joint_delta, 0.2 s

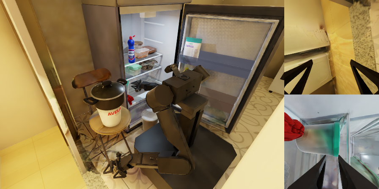R joints -29 13 36 -92 61 22 7, 561 -12 501, 86 50 -8, 8 4 100, 32. L joints -46 -9 35 102 -41 -4 -31, 40 558 298, 32 80 -50, -19 -47 -86, 99. Camera -443 701 1224, 63 -53 -56, -64 -77 0

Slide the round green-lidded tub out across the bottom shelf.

R476481503535506490494501 L500500500500500500500501
